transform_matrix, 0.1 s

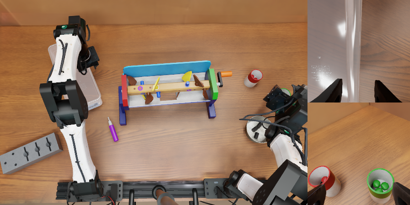R 326 -454 154, 80 -41 -43, -52 -84 -16, 76. L 487 296 79, 4 2 -100, 40 -92 0, 35. Camera 29 40 917, 33 -1 -94, -2 -100 1
right matrix: 0.295 -0.518 0.802 0.326 -0.356 -0.839 -0.411 -0.454 0.887 -0.164 -0.433 0.154; gripper: 0.076
left matrix: 0.915 0.400 0.041 0.487 0.400 -0.916 0.020 0.296 0.045 -0.002 -0.999 0.079; gripper: 0.035

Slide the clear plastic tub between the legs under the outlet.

right matrix: 0.354 -0.589 0.727 0.306 -0.266 -0.808 -0.525 -0.469 0.897 -0.008 -0.442 0.094; gripper: 0.085
left matrix: 0.913 0.404 0.052 0.488 0.403 -0.915 0.027 0.297 0.058 -0.004 -0.998 0.083; gripper: 0.034
